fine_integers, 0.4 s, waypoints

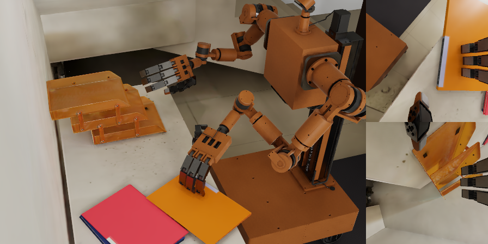R 570 -344 120, 60 -44 -67, -71 10 -70, 114, tips -129 -30 147, -227 -162 111, -203 -195 108, -176 -221 96. L 541 189 48, -18 -33 -92, 7 93 -35, 115, tips -132 41 142, -209 171 104, -186 201 95, -154 225 93. Base. Head 0 42. Camera 1027 1544 1374, -23 -76 -61, -96 29 0
56980,-34355,12019,-15967,21466,-11382,11400,-12875,-2982,14730,-22657,-16228,11083,-20326,-19459,10847,-17563,-22065,9569,54140,18877,4784,-1515,-29207,5217,11487,-13201,4063,14166,-20927,17082,10378,-18578,20137,9549,-15377,22462,9275,0,0,0,9,7326

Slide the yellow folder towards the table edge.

57037,-34358,11961,-15966,21468,-11390,11400,-12894,-2984,14725,-22629,-16213,11107,-20279,-19430,10886,-17512,-22031,9613,47469,17561,4384,-101,-29272,5368,11386,-13168,4009,14200,-20927,17082,10378,-18578,20137,9549,-15377,22462,9275,-18,2,2,0,7307
